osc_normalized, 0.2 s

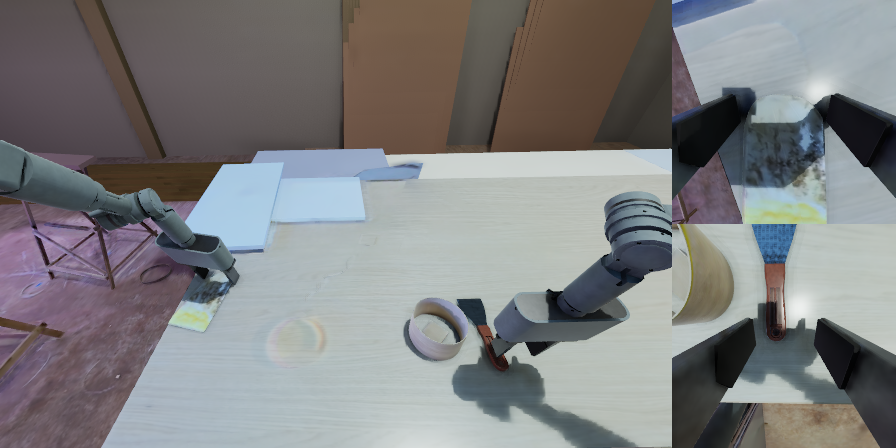R 579 -342 61, 17 1 -99, 2 -100 0, 60. L 815 332 16, 27 -6 -96, -22 -98 0, 87. Base. Camera 302 -2 578, 80 1 -60, 0 -100 -2

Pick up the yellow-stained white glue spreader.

[0.000, 0.000, 0.000, 0.000, 0.000, 0.000, -0.36, -0.034, 0.021, 0.002, 0.006, -0.010, 0.004, -1.00, 0.000, 0.000, 0.000]
